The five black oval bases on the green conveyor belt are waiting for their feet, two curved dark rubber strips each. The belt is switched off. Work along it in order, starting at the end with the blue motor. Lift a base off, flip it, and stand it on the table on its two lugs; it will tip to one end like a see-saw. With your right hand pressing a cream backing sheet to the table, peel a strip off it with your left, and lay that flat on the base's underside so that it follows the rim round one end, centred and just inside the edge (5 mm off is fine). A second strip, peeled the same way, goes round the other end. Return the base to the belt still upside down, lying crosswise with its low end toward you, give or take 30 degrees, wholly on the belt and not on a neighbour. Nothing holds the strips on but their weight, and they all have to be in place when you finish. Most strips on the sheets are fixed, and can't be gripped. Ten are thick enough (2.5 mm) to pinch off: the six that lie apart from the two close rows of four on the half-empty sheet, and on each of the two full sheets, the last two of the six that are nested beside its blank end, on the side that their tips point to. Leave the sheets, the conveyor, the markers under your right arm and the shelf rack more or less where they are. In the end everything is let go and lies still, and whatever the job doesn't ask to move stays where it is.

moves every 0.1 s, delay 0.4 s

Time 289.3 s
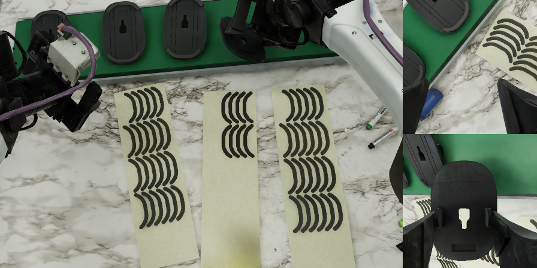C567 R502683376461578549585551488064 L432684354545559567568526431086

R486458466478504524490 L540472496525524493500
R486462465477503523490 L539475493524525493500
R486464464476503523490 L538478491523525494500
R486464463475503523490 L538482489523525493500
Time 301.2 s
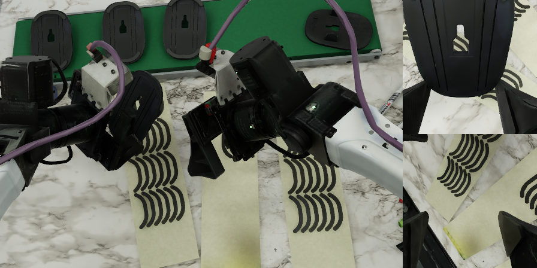C567 R485680317429569516559546566087 L452683330556569546572487432080

R491508491526485492500 L486500487490481504490
R490507492526484492500 L486500488490480505490
R491507492526485492500 L486500488491480505490
R491507492525485492500 L486500488492480505490
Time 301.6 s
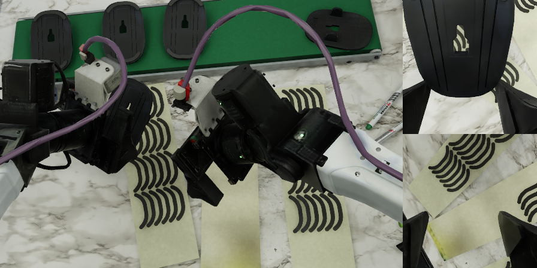C567 R483682311432571518549525584087 L448685326545577545583483447080

R491507492525485492500 L485500488493479505490
R490506492525484492500 L485500488494479505490
R490506492525484492500 L485501487495479505490
R490506492525484492500 L485503487495479505490
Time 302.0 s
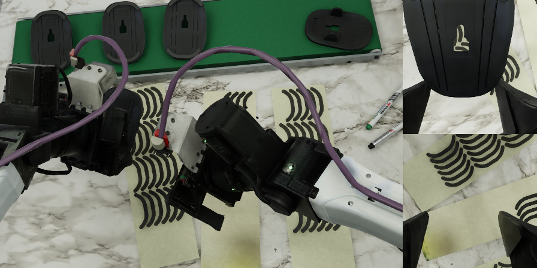C567 R481685305435573521533503594087 L444687323533584543592482465080

R490506491524485492500 L484505486495478506490
R490505491524485492500 L484508484494478506490
R490505491524485491500 L484512482494477506490
R490505491524484491500 L483514481494477506490
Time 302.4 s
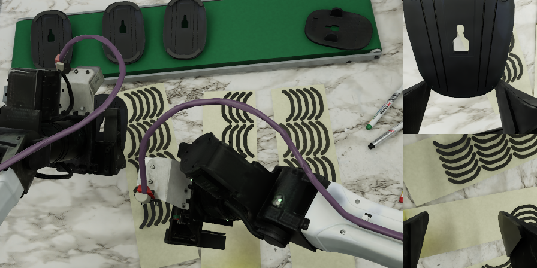C567 R479688299437574523515482597087 L440687321520588544598486484080

R491506491524484491500 L482517480495477507490
R491507491523484491500 L482518481496477507490
R491509490523485490500 L482525482497478507490
R490508490523485490500 L483531483498479507490
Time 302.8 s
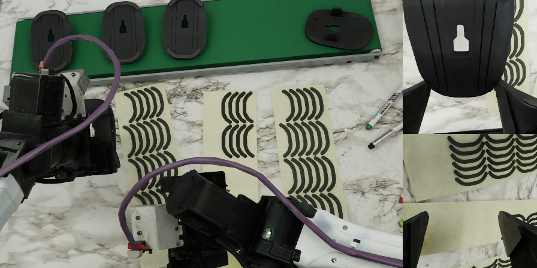C567 R477690293439575526494463593087 L437688319508590544599490504080

R490510490522485490500 L485536487499482506490
R492513492519487490500 L488534494501486505490
R494514496515491491500 L491525501504491504490
R495515499512494492500 L494521505504494503490
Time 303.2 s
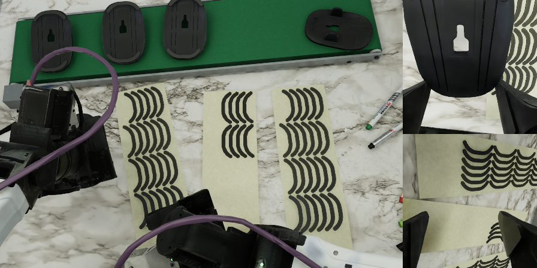C567 R475691288440575529473448581087 L433693314494592540597496524080

R496515500510496493500 L496520505503497503490
R496515500508497494500 L497520504502498503490
R496515500507498495500 L497519502501499503490
R497515501505499496500 L496515501
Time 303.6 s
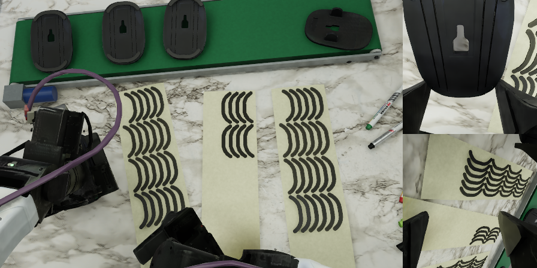C567 R473691284441574531458438567087 L430702310486592537593499536080

R497516500505499496500 L496513501
R497516499505499495500 L496513500
R496515498506498495500 L496515499
R496515497506498495500 L496516498
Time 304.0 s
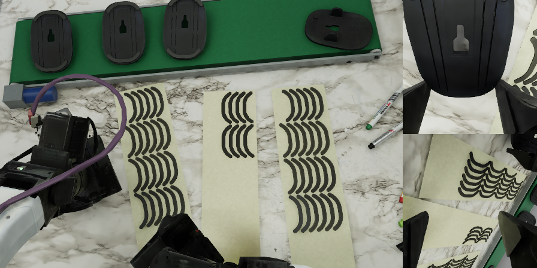C567 R472691283442574533453436560087 L430707311485591538592499538080

R496515499505499495500 L496514498
R497514501504500496500 L496510499
R497515502503501497500 L496507499
R497513502503501497500 L496506498
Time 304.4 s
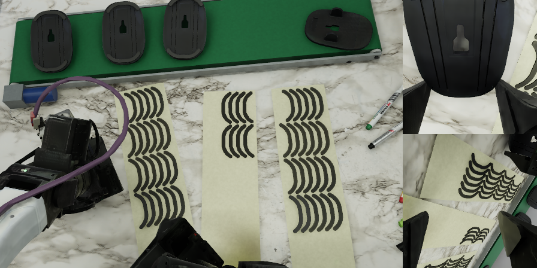C567 R472692282442574533449435557087 L430709312485591539592499538080

R498513502503502497500 L496506497
R498514502502502497500 L495506497
R498512501502502498500 L496506497
R498506501 L497504498
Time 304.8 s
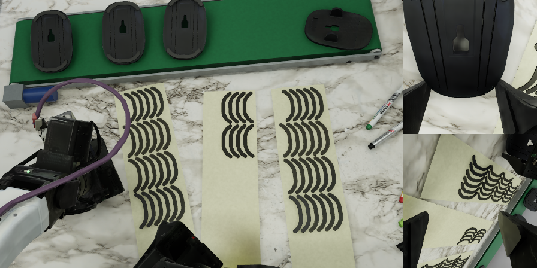C567 R472692281442574534447435554087 L430711312485591539592499538080

R498499501 L498503498
R499498501 L498502498
L498502498
L498502498
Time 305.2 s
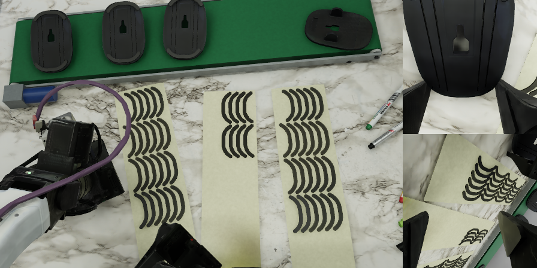C567 R472696282445576535445435553087 L429712312484591539592500539080

L499501498
L499501498
L499501498
L499501498
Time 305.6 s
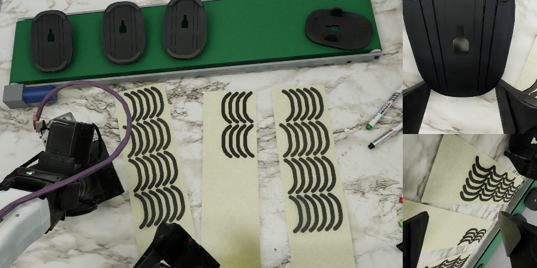C567 R471696282444575537446434553087 L429712312483590540592500539080

L500501498
L500501498
L499501498
L499501498
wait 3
R500506502499500500460 L500500498499500500514
R500512504499500500460 L500500498499500500508
R499522506500500500460 L500500498499500500507
R497530506500499500460
R496536507500499500460 L502498498
R496536506500499500470 L503497496
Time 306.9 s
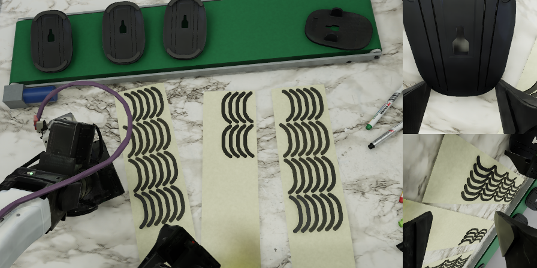C567 R471696282445575537446434553063 L429712312483590539592501539082

R494528505501499501493 L504496494
R492520504 L504494492
R491513504501499503500 L505492489
R492510504 L506490489
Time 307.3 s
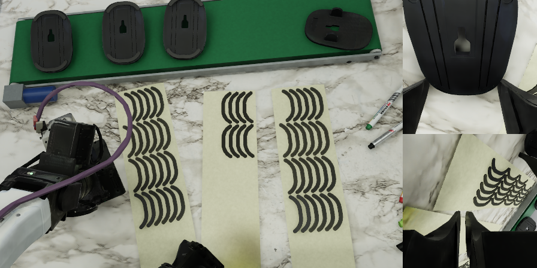C567 R473705283446576536446436554004 L429712312482590539592501539086

R494508503 L506488490
R497507502 L506487493503498498500
R499507501 L505487494503498498500
R500506501 L505490497503498498500
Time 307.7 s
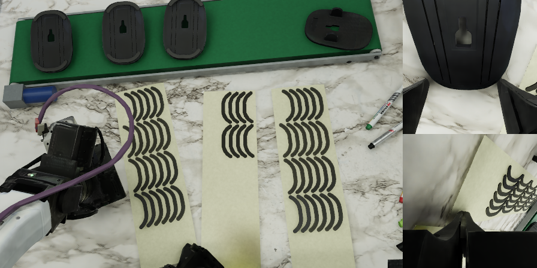C567 R472712283446576536446435554000 L429712309482591537593503537086

R500507500 L504492499503498498500
R501509499 L503494501503498498500
R503511498 L503494503503498498500
R504513498 L503493504503498498500
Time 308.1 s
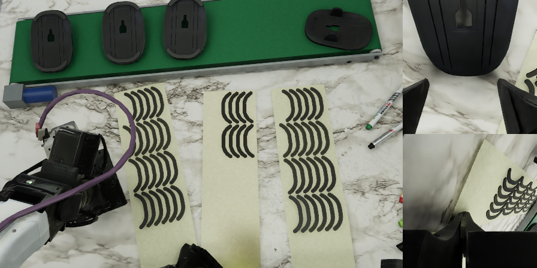C567 R471712283444575537447434554000 L430710306482591537593503537086

R505513498500499497500 L503493505504498498500
R506512499500499496500 L503493505504498498500
R506512499500499496500 L502494505503499498500
R506512499500499496500 L501496504
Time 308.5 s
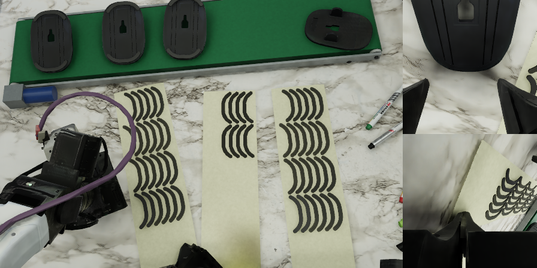C567 R471712283443573537449433554000 L430710305482592536593504537086

R506513499500499495500 L501498503
R506513498500499495500 L502498503
R506512499500499495500 L502498503
R506512498499499495500 L501498503
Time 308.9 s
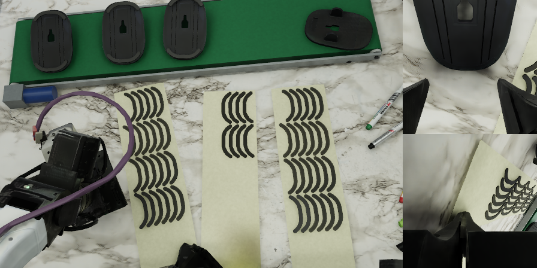C567 R471712283442572538450432553000 L431709305483591538592502538086

R507512498499499495500 L501498503
R507512497498499495500 L501499502
R507511497498499495500
R507512497498499495500
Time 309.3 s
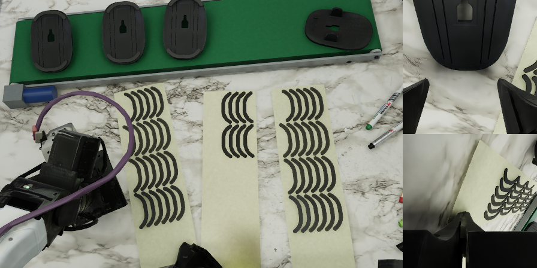C567 R471712284442572538450431553000 L431708305483591538592501538086

R507511497498499496500
R507511497498499496500
R507511497498499496500
R507511497498499496500
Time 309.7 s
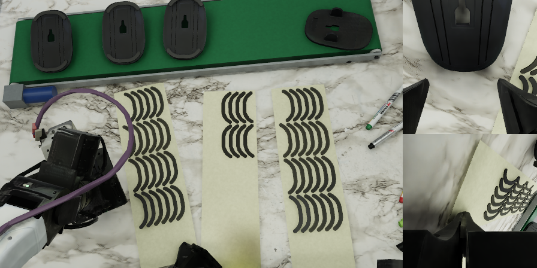C567 R471712284442572538449431552000 L431708306483591539592501538086

R507511497498499496500
R507511497498500496500
R507511497498500496500 L500492499500500501460
R507511497498500496500 L501483498501500501460
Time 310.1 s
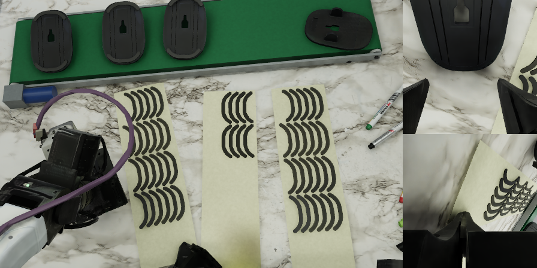C567 R471712284442572538449431552000 L431708306483591538592501538086

R507511497498500496500 L503469496500500501460
R507511497498500496500 L505459493499501500464
R507511497498500496500 L514462491493504500468
R507511497498500496500 L522471488486507499481
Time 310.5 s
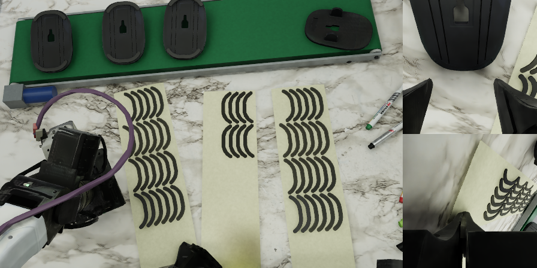C567 R471712284442572538449431552000 L432707306484591538593501538062

R507511497498500496500 L530490485479511498500
R507511497498500496500 L533503483475512498500
R507511497498500496500 L535511483474513496500
R507511497498500496500 L536511486476514495500
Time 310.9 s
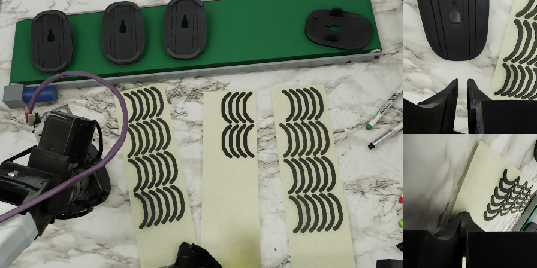C567 R470712284442572538449431552000 L434695308486591540594500535013

R507511497498500496500 L536516489478514494500
R507511497498500496500 L534519489480515493500
R507511497498500496500 L524516489485512495500
R507511497497500496500 L515517490490508496500
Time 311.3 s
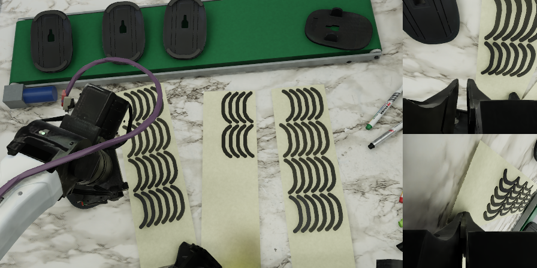C567 R470712284442572538449431552000 L444695307491597521597504523012

R507511497497500496500 L510516493495505497500
R507511497497500496500 L507518495497504497500
R507511496497499496500 L506521495497504498500
R507511496498499496500 L503520492497503499500
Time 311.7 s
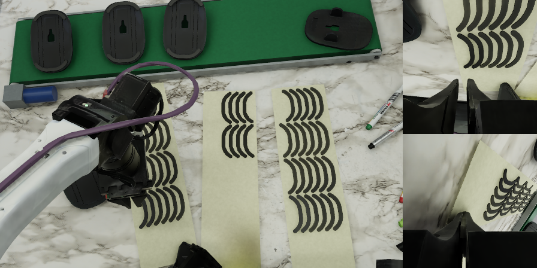C567 R470712284442572539449431552000 L453700305496600503599504512012

R507511496497499496500 L502518492497503500500
R507511496497499496500 L501516492498502500500
R507511497497500496500 L501516492498502500500
R507511496497499496500 L501517491498502500500
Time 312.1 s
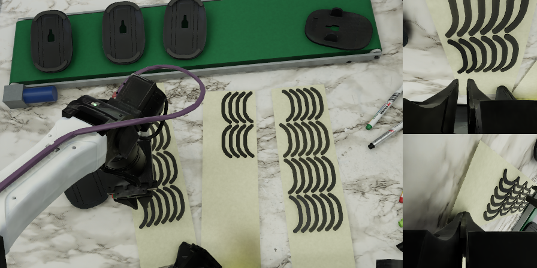C567 R470712284442572539449431552000 L455704305499600501600501509012

R507511496497499496500 L500516491498502500500
R507511496497499496500 L501514491498502500500
R507511495497499496500 L500510491497502500500
R507511495497499496500 L500508491497502500500
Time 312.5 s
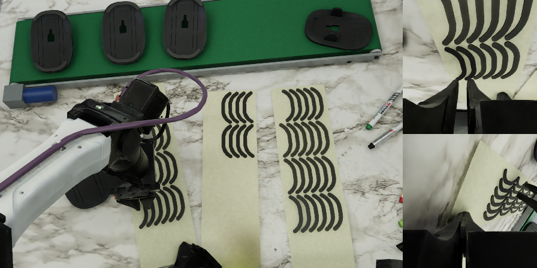C567 R470712284442572539449431552000 L455707306499600501600501509012

R507511495497499496500 L500507490497502501500
R507511496497499496500 L500507490497502501500
R507511496497499496500 L500506490497502501500
R507511496497499496500 L499506491498502501500
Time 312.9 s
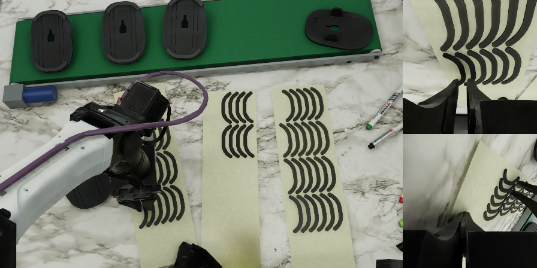C567 R470712284442572539449431552000 L455709306499600501600501509012

R507511495497499496500 L499504493
R507511495497499496500 L499502497
R507511495497499496500
R507511496497499496500 L501499501
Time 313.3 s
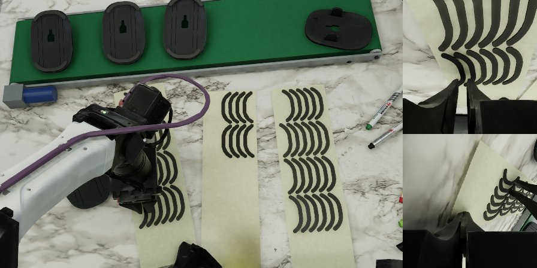C567 R470712284442572539449431552000 L455710305499600500600501508012

R507511496497499496500
R507511496497499496500
R507511495497499496500
R507511495497499496500
